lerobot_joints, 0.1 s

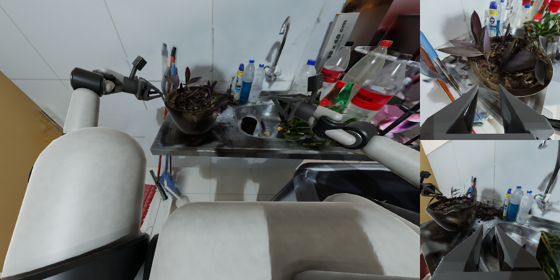R joints 41 88 59 -141 92 1 -7, 515 -201 206, 82 57 -1, 57 -82 0, 24. L joints -17 42 21 -112 14 48 -78, 598 285 187, 52 -70 -49, -80 -60 0, 38. Torso joints 687. Base. Camera 63 59 437, 70 0 -71, 0 -100 1
{"right_j1.pos": 40.8, "right_j2.pos": 88.4, "right_j3.pos": 58.9, "right_j4.pos": -141.1, "right_j5.pos": 91.6, "right_j6.pos": 1.0, "right_j7.pos": -6.6, "right_grip.pos": 27, "left_j1.pos": -17.4, "left_j2.pos": 42.2, "left_j3.pos": 21.1, "left_j4.pos": -111.6, "left_j5.pos": 13.9, "left_j6.pos": 48.0, "left_j7.pos": -78.1, "left_grip.pos": 43, "t1.pos": 687.2, "forward.pos": 0.0, "left.pos": 0.0, "turn_left.pos": 0.0}

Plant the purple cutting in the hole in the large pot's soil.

{"right_j1.pos": 40.8, "right_j2.pos": 88.4, "right_j3.pos": 58.9, "right_j4.pos": -141.1, "right_j5.pos": 91.6, "right_j6.pos": 1.0, "right_j7.pos": -6.6, "right_grip.pos": 28, "left_j1.pos": -17.2, "left_j2.pos": 42.6, "left_j3.pos": 21.6, "left_j4.pos": -111.7, "left_j5.pos": 14.1, "left_j6.pos": 48.0, "left_j7.pos": -78.6, "left_grip.pos": 45, "t1.pos": 687.2, "forward.pos": 0.0, "left.pos": 0.0, "turn_left.pos": 0.0}
